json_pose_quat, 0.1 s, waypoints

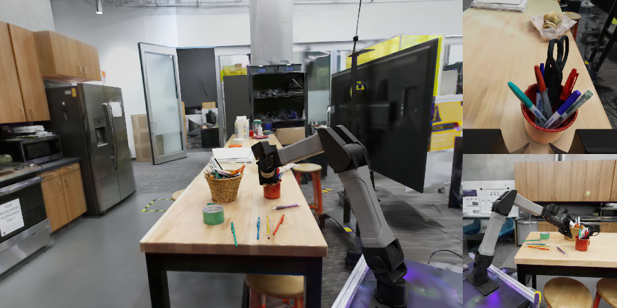R 488 -234 82, 47 -77 -43, -83 -55 8, 22. Camera -58 659 425, 63 -75 -19, -77 -64 -4
{"arm": {"position": [0.488, -0.234, 0.082], "rotation": [0.282, 0.755, -0.384, 0.452], "gripper": 0.022}}

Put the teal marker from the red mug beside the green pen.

{"arm": {"position": [0.486, -0.227, 0.109], "rotation": [0.322, 0.768, -0.296, 0.467], "gripper": 0.023}}
